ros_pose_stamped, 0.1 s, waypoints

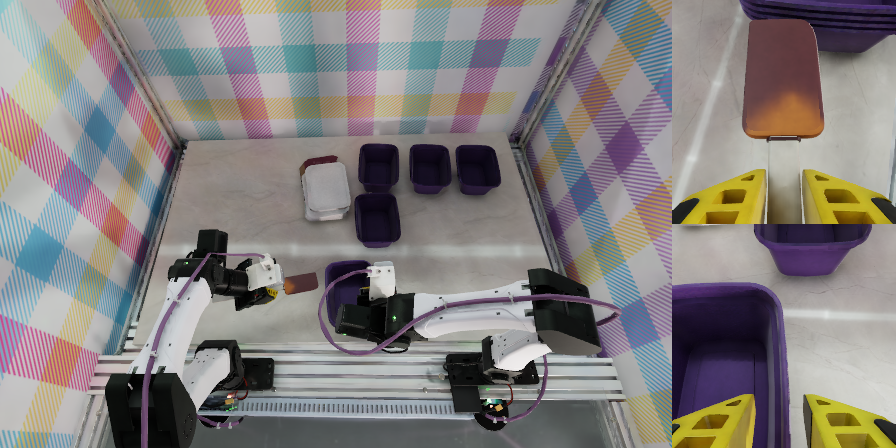R 161 -40 112, 72 6 -69, 6 -100 -3, 25. L 174 203 116, 18 -60 -78, -98 -20 -7, 16. Camera -159 26 947, 52 2 -85, -1 -100 -4
right_pose: {position: {x: 0.1609, y: -0.0403, z: 0.1118}, orientation: {x: -0.919, y: -0.022, z: -0.392, w: 0.023}}
right_gripper: {position: 0.0249}
left_pose: {position: {x: 0.1736, y: 0.2034, z: 0.1156}, orientation: {x: 0.724, y: -0.604, z: 0.277, w: 0.184}}
left_gripper: {position: 0.0159}

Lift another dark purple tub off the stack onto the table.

right_pose: {position: {x: 0.1615, y: -0.0418, z: 0.0977}, orientation: {x: -0.921, y: -0.025, z: -0.388, w: 0.018}}
right_gripper: {position: 0.0187}
left_pose: {position: {x: 0.1740, y: 0.2025, z: 0.1140}, orientation: {x: 0.728, y: -0.601, z: 0.269, w: 0.190}}
left_gripper: {position: 0.0000}
